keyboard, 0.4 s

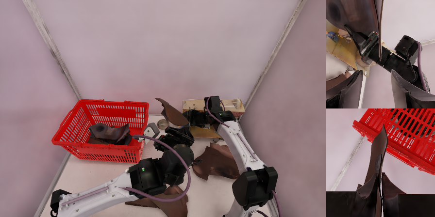R 79 579 510, -66 59 46, -12 52 -85, 4. L 63 456 336, 3 11 99, 51 -86 8, 40. Camera 878, 0 71 71, 100 0 0

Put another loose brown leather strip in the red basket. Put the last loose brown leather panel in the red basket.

R> x4 L> d1 f1 w1
